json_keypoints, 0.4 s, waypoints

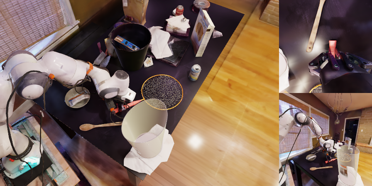R 554 -130 29, -13 5 -99, 31 95 1, 25. Camera 236 -654 1174, 37 38 -85, 72 -69 0
{"arm": {"points": [569.2, -135.5, 148.1, 546.8, -151.0, 29.1, 560.7, -108.5, 29.3]}}

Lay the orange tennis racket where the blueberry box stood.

{"arm": {"points": [571.3, -139.0, 146.4, 544.6, -166.2, 27.6, 566.4, -101.8, 27.4]}}
